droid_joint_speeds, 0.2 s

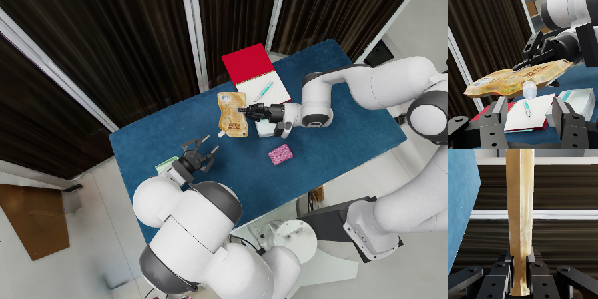R joints -21 30 33 -133 120 115 54, 549 47 174, 46 89 -1, 1 0 100, 10. L joints 23 25 4 -137 -85 86 137, 478 206 172, 35 -94 1, -88 -33 -34, 42. Camera 169 281 1135, 27 -11 -96, -40 -92 0

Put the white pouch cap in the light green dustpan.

[0.00, 0.00, 0.00, 0.00, 0.00, -0.01, 0.00, 1.00, -0.03, -0.02, -0.06, -0.02, -0.07, 0.05, -0.01, 0.51]
